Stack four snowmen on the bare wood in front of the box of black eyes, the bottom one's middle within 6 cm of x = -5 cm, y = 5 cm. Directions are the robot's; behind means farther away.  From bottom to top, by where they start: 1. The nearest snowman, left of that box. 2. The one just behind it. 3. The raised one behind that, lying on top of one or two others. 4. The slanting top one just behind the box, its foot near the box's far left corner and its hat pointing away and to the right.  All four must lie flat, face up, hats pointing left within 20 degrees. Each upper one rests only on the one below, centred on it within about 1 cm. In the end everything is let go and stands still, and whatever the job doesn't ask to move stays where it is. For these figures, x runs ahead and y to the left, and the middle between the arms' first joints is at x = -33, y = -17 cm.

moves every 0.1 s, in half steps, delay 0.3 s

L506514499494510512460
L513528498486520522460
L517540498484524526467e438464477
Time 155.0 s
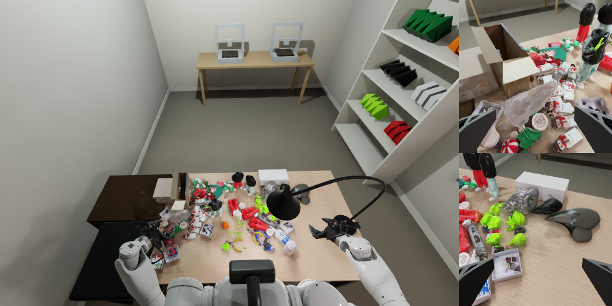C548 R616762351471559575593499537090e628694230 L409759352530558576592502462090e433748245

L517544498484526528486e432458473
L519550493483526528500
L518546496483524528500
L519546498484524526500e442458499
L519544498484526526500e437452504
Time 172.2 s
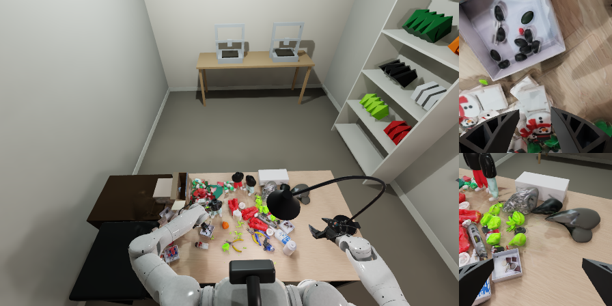C548 R616762351471559575593499537090e628694230 L439807371480596520432501427042e409708302

L499514498
L499508498499502498477
L501506497499502498477
L498504496500500500488
L498504496498500501488
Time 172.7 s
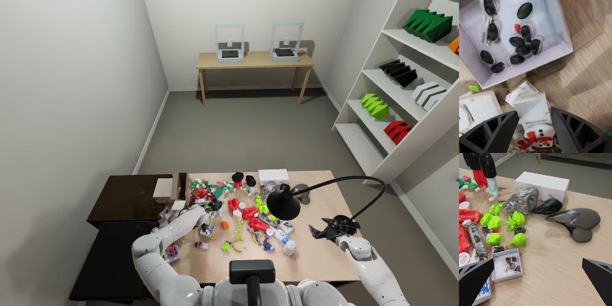C548 R616762351471559575593499537090e628694230 L439811371481596519431501428032e410710302

L498504496498500501488
L504486489
L508468480
L508474489
L503488501
L501496502
hold
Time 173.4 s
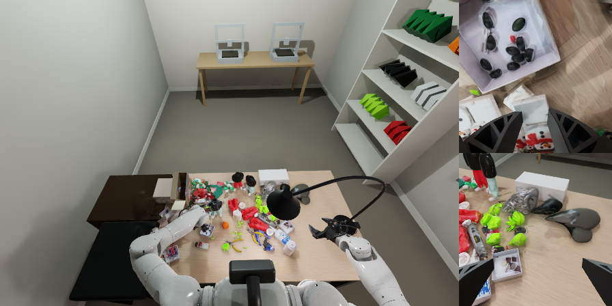C548 R616762351471559575593499537090e628694230 L440808368480596519431500428032e408709301

hold
L517472465502490499490
L532446429503484501490
L539456424501486502490
L533474435501484502490
L519490462500490500490
L520500464500492500490
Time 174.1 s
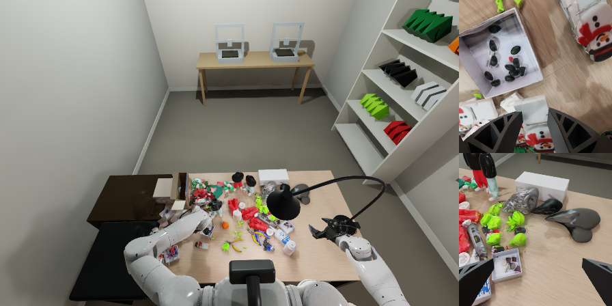C548 R616762351471559575593499537090e628694230 L445800358477596518439500421032e405707298

L521500452501484502490
L531508445499484503490
L529514450499484503490e512502516
L527520454501486502490e515502517
L523520465504486503490
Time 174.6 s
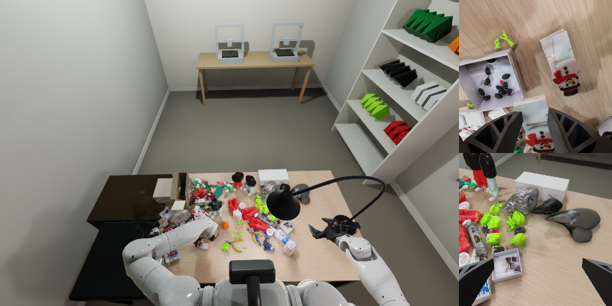C548 R616762351471559575593499537090e628694230 L450798346473595516451501413032e405708298

L518522473501484502490
L512526479499484503490
L504526489499490503490
L502528495
L501522497
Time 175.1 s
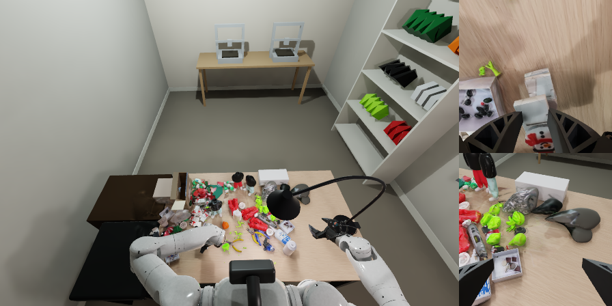C548 R616762351471559575593499537090e628694230 L455803338469594512466501406032e409710301

L500516496
L501508497500502500514e501494506
L501504497500502500511e501490506
L499498503500500500507
hold
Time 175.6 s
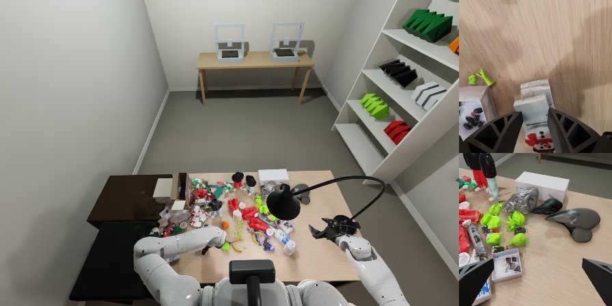C548 R616762351471559575593499537090e628694230 L455808337469594511467500406035e410712301

hold
hold
L504482498
L506462499
L505470502
L499490503
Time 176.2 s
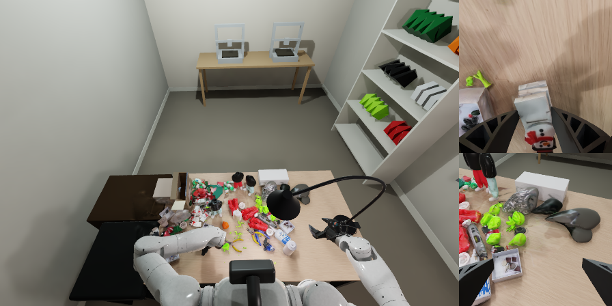C548 R616762351471559575593499537090e628694230 L456807337469594511467500406042e410711302

hold
hold
hold
hold
L503498510500516500500
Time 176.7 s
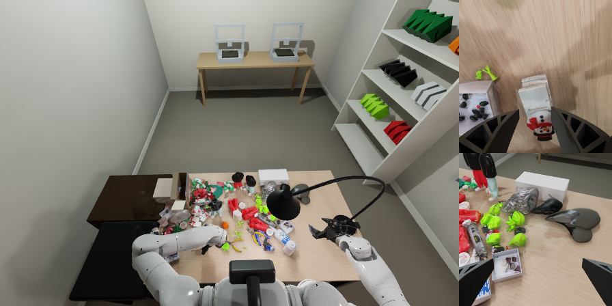C548 R616762351471559575593499537090e628694230 L456803337469594511467501406042e410709303

L503496521499532498500
L500494529499536498500
L498496532500534500500
L497496535500534500500
L495496536500534500500
L492496535500534500500e493474503
L492498535497534499500e492474502
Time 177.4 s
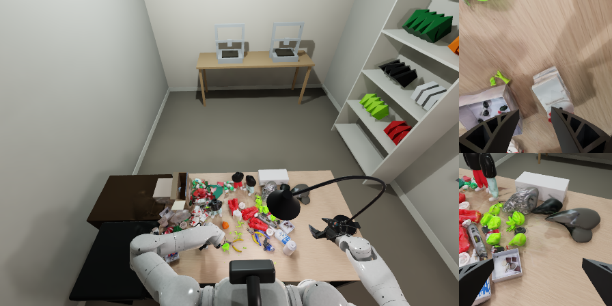C548 R616762351471559575593499537090e628694230 L457802343475595519438500422042e408706302

L490496538498534501500
L489496537500534500500
L490496534499534498500
L488496535500534500500
L489494537500534500500
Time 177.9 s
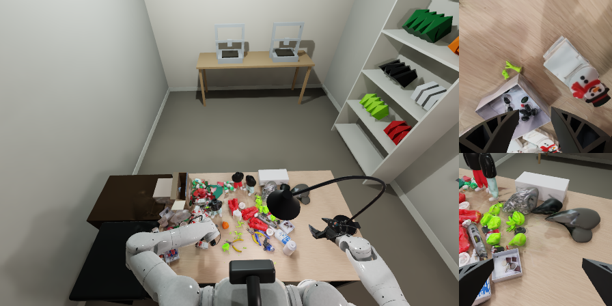C548 R616762351471559575593499537090e628694230 L456802352484596525415499447042e406702302

L490496534499534498500
L487494537500534500500
L486494536500534500500
L489492537500534500500
L486494536500534500500
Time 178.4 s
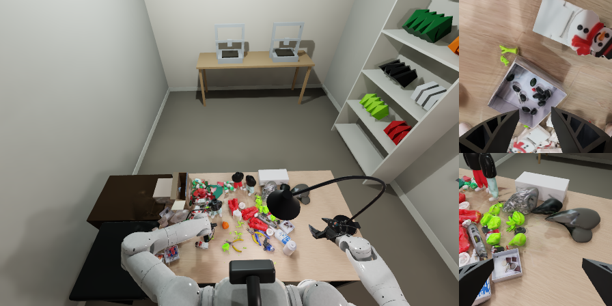C548 R616762351471559575593499537090e628694230 L455801360494596527402500479042e404698301

L488492535500534500500e496500495
L485492534500532500500e498502496
L489494532499532498500
L486492531497534499500
L488486535498534501500
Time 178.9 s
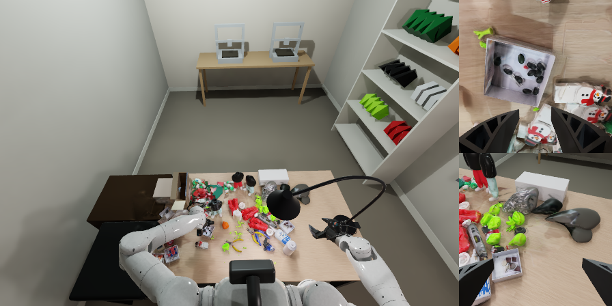C548 R616762351471559575593499537090e628694230 L453800369504596527401501513042e404696301

L490486534500532500500
L495490522500520500500
L493492517500516500500
L496492515499520498500
L493490517500516500500
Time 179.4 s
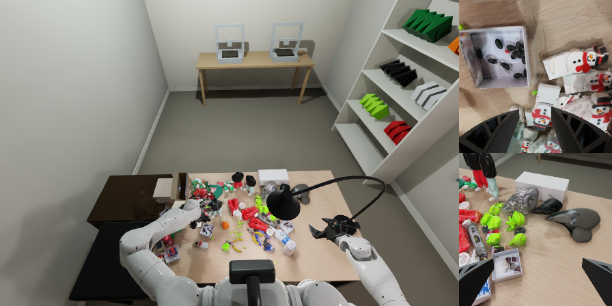C548 R616762351471559575593499537090e628694230 L451798375512597523408502540042e405694303

L496492515501514502500
L496490515498524501500e514474520
L493486519497532499500e519468526
L490484520501518502500
L494492512
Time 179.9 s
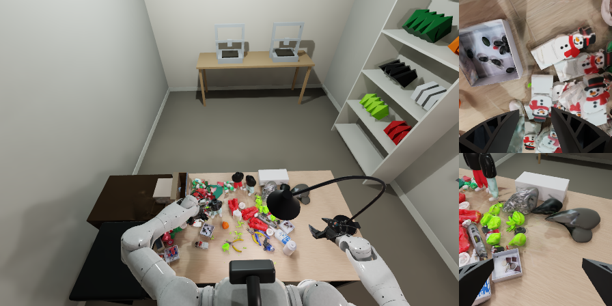C548 R616762351471559575593499537090e628694230 L451796377517597518418504557042e406691305

hold
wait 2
L501518506
L500536513
L503552505498502501500
L502558499
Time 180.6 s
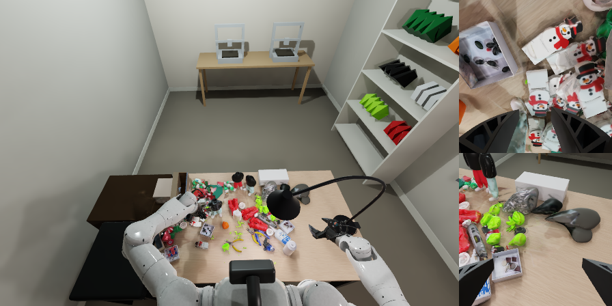C548 R616762351471559575593499537090e628694230 L449795381518597518423503563042e409689308

L502540495497500504500
L503530496
L508530503
L508530503
L507526501
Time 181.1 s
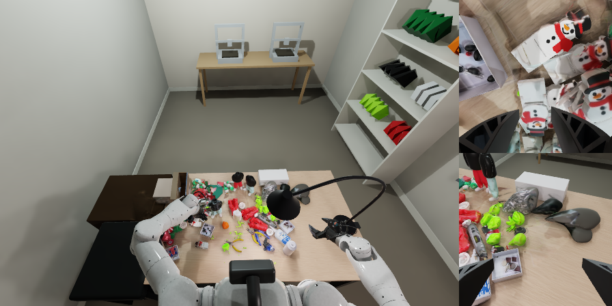C548 R616762351471559575593499537090e628694230 L450806382516597517423502564042e413694312

L504518500
L504512498
L504506498499500498476
L502504499499500498476
L502502499500500500487
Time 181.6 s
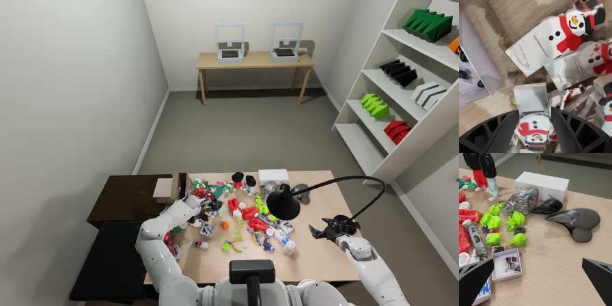C548 R616762351471559575593499537090e628694230 L451811383516597517423502564042e416697314

L501502497500500500489
L501502497500500500489
L501502497499500498489
L497484495
L494466492
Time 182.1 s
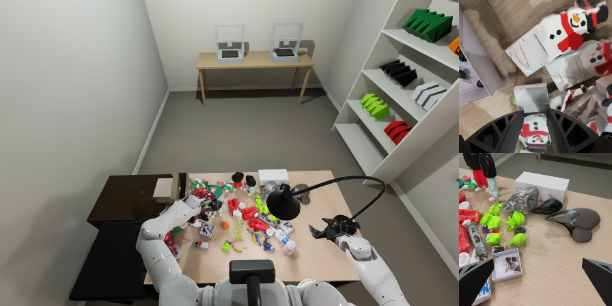C548 R616762351471559575593499537090e628694230 L451811383516597517423502564031e416697314

L494470501
L498486505
L501496502
L499496503
L499496503
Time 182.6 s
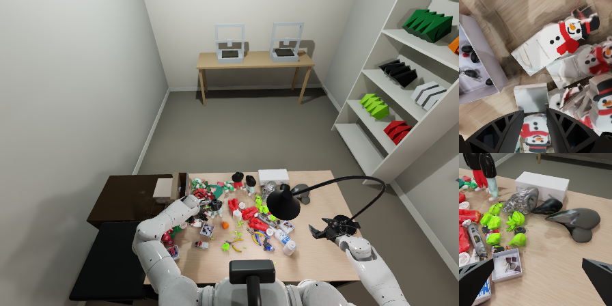C548 R616762351471559575593499537090e628694230 L450807382517597516423503564031e414695312

L499496503
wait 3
L502466481501484502490
L506430462503468501490
L512430456503466496490
L508452456503464496490
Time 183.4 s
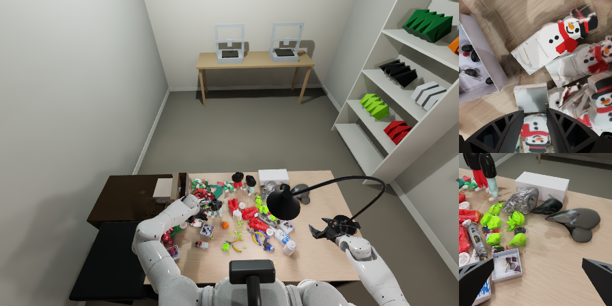C548 R616762351471559575593499537090e628694230 L450805380514597517419502559031e412694310

L506474453502464499490
L507486450502464499490
L505494451502464499490
L504498454499464498490
L505502455499464498490
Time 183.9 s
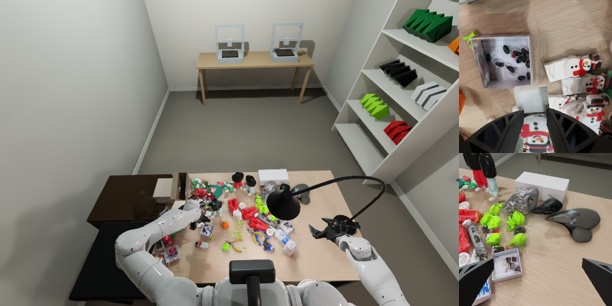C548 R616762351471559575593499537090e628694230 L451793369508597524404501528031e402691300

L504504458502464499490
L504506458500466500490
L503506461500466500490
L505504464500464500490
L504504462500464500490
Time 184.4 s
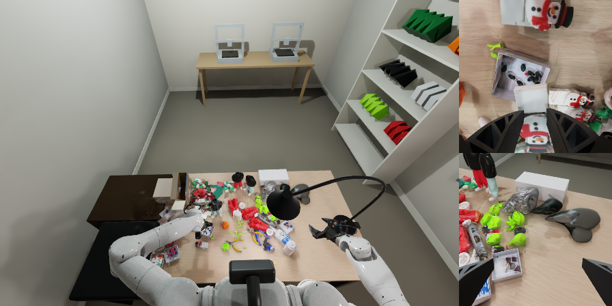C548 R616762351471559575593499537090e628694230 L452793358500596527400501494031e399692295

L505502464502464499490
L506500466500468500490
L505500478499480498490
L506498484499484498490e500514496
L501496484500480500490
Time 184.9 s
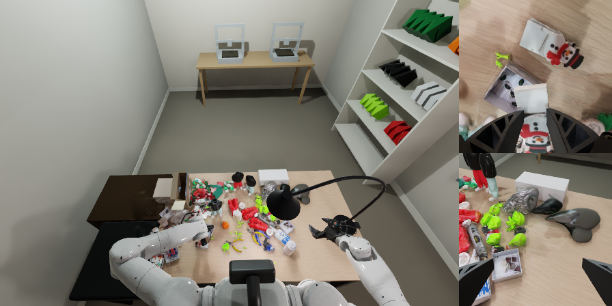C548 R616762351471559575593499537090e628694230 L452793350490596527408501461031e399694294

L504498480500482500490
L503498483500486500490
L505500491499492498490
L502496490500482500490
L500492487500468500490
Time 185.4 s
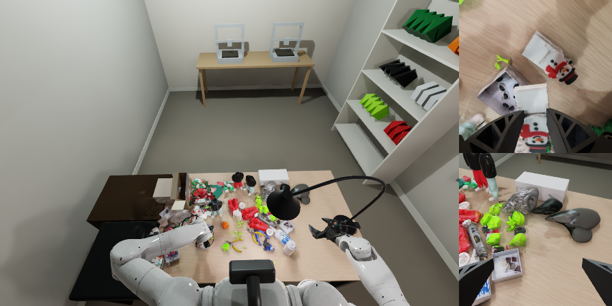C548 R616762351471559575593499537090e628694230 L452792347486596526415502447031e399696294

L506496488500480500490
L505500496
L504502498
hold
hold
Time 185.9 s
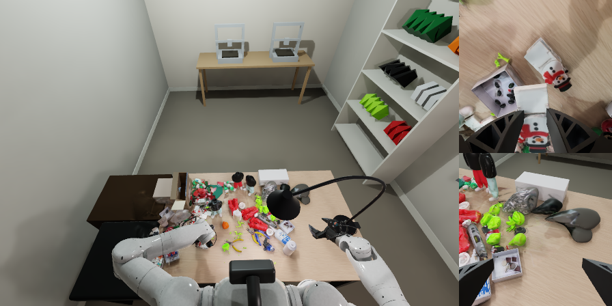C548 R616762351471559575593499537090e628694230 L452790345482596523424502435031e400697295

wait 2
L498504492500486500490
L499510485502474499490
L501516479500470500490
L501518475499470498490
L502522477499470498490
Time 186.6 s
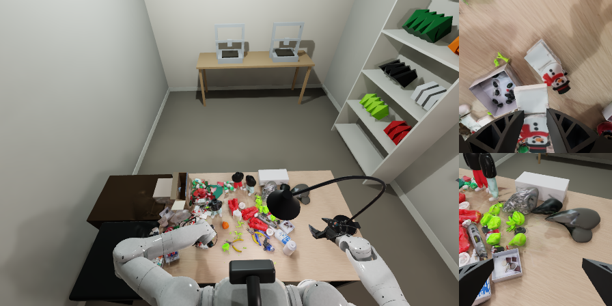C548 R616762351471559575593499537090e628694230 L452791343480595523431503428031e401698295

L500524478500470500490
L501526484500470500490
L500528487500470500490
L500526491500470500490e516514515
L502524495500470500490e516514515
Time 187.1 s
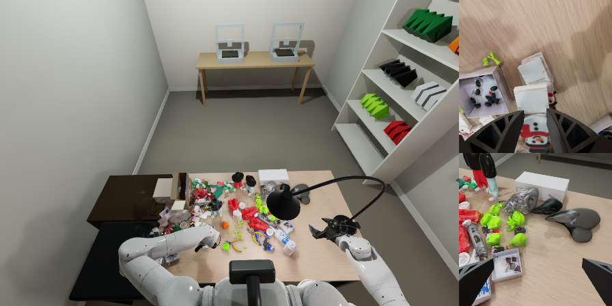C548 R616762351471559575593499537090e628694230 L452797338475595517455504411031e403703297

L501524502500484500490
L503526501
L501520497
L501512497
L502506499500500500514
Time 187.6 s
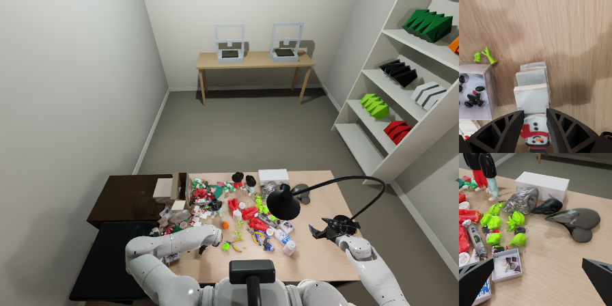C548 R616762351471559575593499537090e628694230 L452803337472595512473504404031e406706299

L502504499500500500513
L500502500500500500508
hold
hold
hold
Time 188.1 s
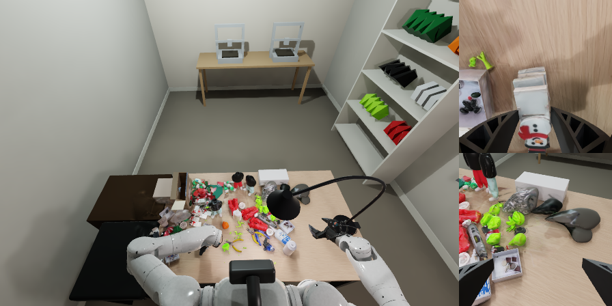C548 R616762351471559575593499537090e628694230 L452804337472595512473504404042e406707299

L501480497
L505460496
L506470504
L503488505
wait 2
L504466500497500493500
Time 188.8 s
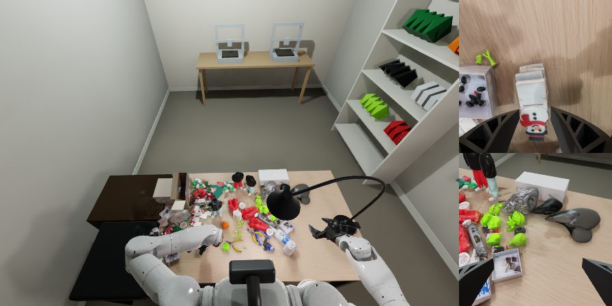C548 R616762351471559575593499537090e628694230 L453800337472595512473504404042e405704299

L510434497493500486500
L509428505496498482500
L508438503496498482500
L503466501497500490500
L498488505
hold
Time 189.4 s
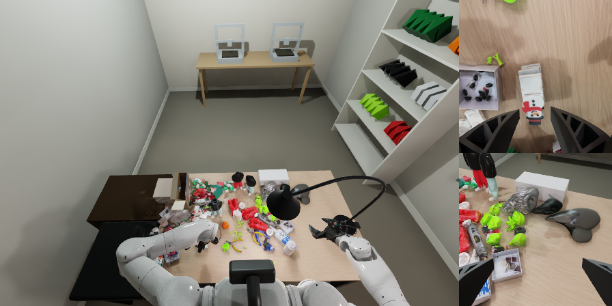C548 R616762351471559575593499537090e628694230 L455787335484599506474502403042e401700296

hold
hold
hold
hold
hold
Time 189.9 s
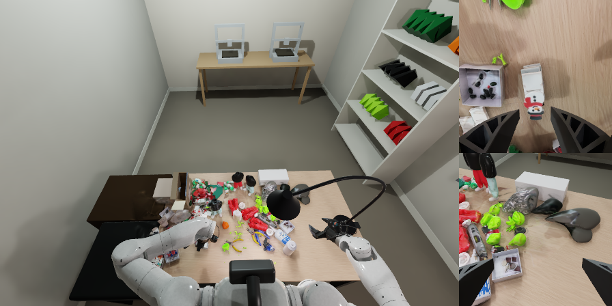C548 R616762351471559575593499537090e628694230 L455786336484599506474502404042e400699294

hold
hold
hold
hold
hold
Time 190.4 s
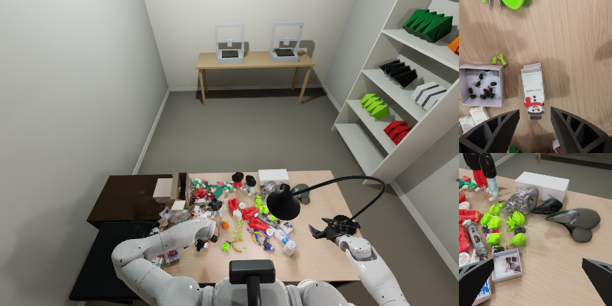C548 R616762351471559575593499537090e628694230 L455786336484599506474502404042e400699294

hold
hold
hold
hold
hold
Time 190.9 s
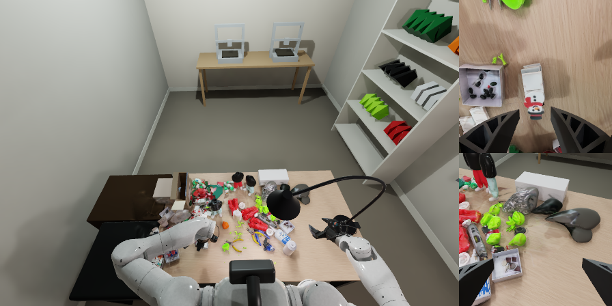C548 R616762351471559575593499537090e628694230 L455786336484599506474502404042e400699294

done
